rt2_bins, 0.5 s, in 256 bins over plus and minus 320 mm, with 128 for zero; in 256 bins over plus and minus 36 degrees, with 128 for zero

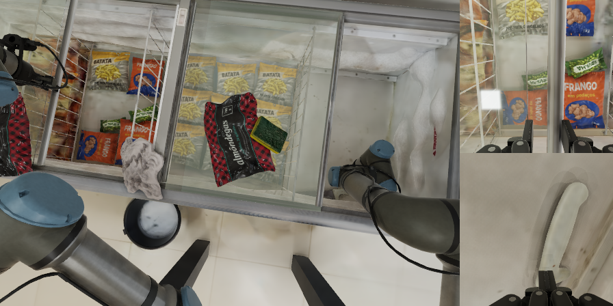R 503 -362 58, -45 5 -89, -83 -40 39, 2. L 676 778 483, -1 -1 -100, 0 -100 1, 31. Camera 462 83 1343, 9 7 -99, 14 -99 -6

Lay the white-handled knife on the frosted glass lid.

0 109 120 122 107 160 131 250 128 128 128 128 128 128 169
